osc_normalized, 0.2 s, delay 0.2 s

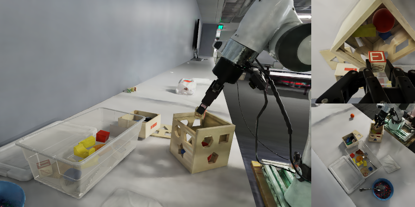R 364 -1 177, 39 -10 -91, 14 99 -5, 30. Camera 365 607 357, 23 -93 -29, -96 -26 8

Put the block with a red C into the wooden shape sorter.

[0.020, -0.005, -0.122, 0.000, 0.001, 0.003, 1.00]
